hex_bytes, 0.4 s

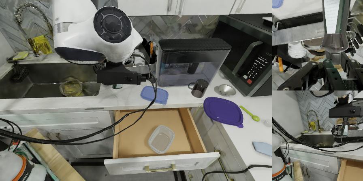R -80 318 499, -9 70 71, -99 -10 -3, 23. Camera 566, 0 70 71, 100 0 0

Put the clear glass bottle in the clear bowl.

9C066B80E89D910907FEC
